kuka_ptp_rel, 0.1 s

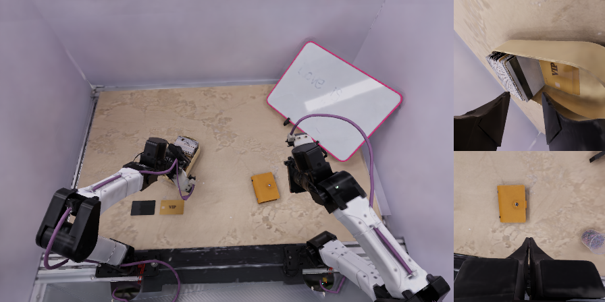R joints 26 53 54 -56 10 14, 206 -227 180, 58 9 -81, 15 -99 -1, 0. L joints -22 89 43 -5 10 110, 366 157 64, 50 -41 -77, -51 57 -64, 50. Camera -86 -27 938, 47 0 -88, -4 -100 -2

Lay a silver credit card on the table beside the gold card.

L: PTP_REL {A1 -0.02, A2 -0.05, A3 0.01, A4 -0.06, A5 -0.02, A6 -0.02}
L: GRIP(49.8)
